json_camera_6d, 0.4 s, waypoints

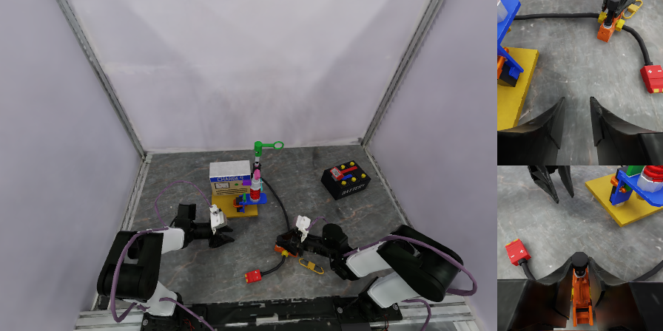R 115 269 841, -91 -14 39, 37 -70 61, 20. L -66 260 879, 94 7 35, 19 73 -66, 36. Camera 893, -2 -66 -76
{"right": {"position": [0.115, 0.269, 0.841], "rotation": [-0.189, -0.698, -0.691, 0.366, -0.703, 0.610], "gripper": 0.020}, "left": {"position": [-0.066, 0.260, 0.879], "rotation": [0.295, -0.682, -0.669, 0.191, 0.728, -0.658], "gripper": 0.036}}

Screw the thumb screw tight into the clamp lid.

{"right": {"position": [0.115, 0.270, 0.843], "rotation": [-0.186, -0.696, -0.694, 0.367, -0.704, 0.608], "gripper": 0.000}, "left": {"position": [-0.065, 0.260, 0.879], "rotation": [0.294, -0.681, -0.670, 0.190, 0.729, -0.657], "gripper": 0.036}}
